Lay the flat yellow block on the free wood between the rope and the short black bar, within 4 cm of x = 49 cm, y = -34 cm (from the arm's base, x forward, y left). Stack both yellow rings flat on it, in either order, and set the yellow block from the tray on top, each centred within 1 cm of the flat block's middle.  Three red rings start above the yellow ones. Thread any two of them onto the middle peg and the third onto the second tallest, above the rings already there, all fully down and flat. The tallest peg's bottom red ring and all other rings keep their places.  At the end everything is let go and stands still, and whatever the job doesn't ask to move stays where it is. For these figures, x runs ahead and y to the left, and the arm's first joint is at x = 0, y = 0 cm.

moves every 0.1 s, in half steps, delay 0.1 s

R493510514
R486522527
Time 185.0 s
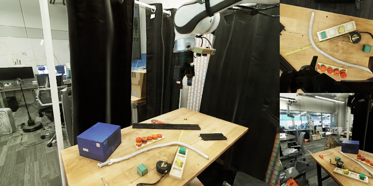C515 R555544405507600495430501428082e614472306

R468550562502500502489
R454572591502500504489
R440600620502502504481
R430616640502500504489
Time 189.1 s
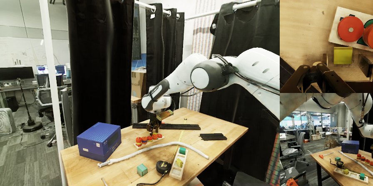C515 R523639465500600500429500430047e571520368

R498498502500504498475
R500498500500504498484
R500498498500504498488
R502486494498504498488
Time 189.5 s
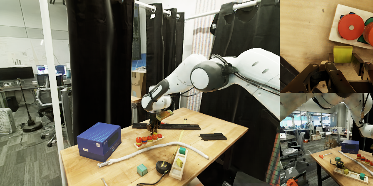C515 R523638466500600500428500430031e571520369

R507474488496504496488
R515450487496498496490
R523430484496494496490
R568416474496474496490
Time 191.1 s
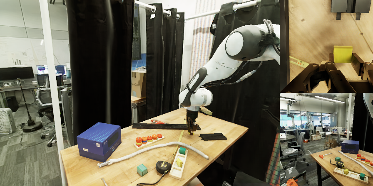C515 R584633456500600499503499400031e600496363

R501530478502486498490
R499518482502490498490
R503508486502492498490
R505502488502492498490
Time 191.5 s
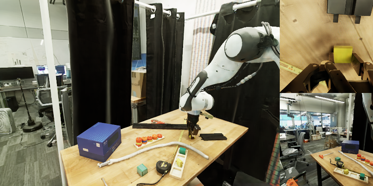C515 R584638454500600499507499400031e600498364

R507498490502492498490
R507498490502492498490
R507498490502492498490
R505498488502494500490
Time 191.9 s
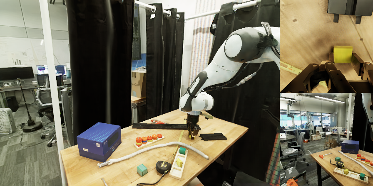C515 R584638454500600500508500400031e600498364

R505496490
R505496490
R505496490
R503496492
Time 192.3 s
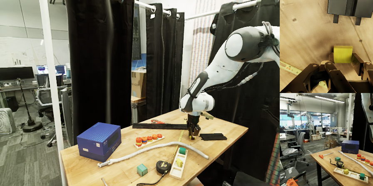C515 R585639453500600501510501401031e600497364

R500496496
R498496500
R498496504
R498496504
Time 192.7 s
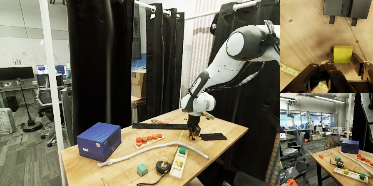C515 R585638452500600500510500401031e601497363

R500498504
hold
hold
hold
R500500502500500500523
